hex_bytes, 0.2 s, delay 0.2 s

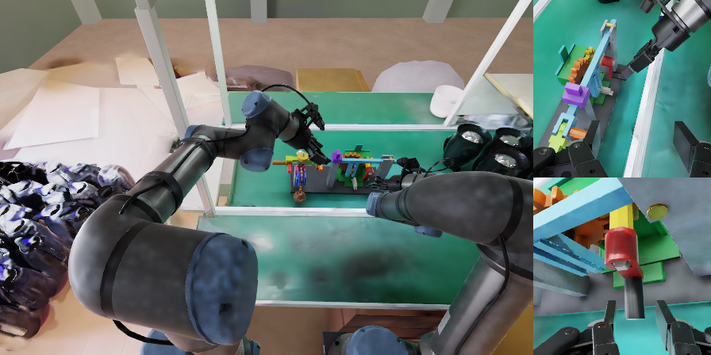R 407 823 659, -39 71 59, 86 50 -3, 36. L 176 600 608, 69 71 15, 22 -1 -98, 64. Camera 914, -1 76 65, 100 1 0

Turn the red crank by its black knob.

7FE80482680080080097380080080080080080043A
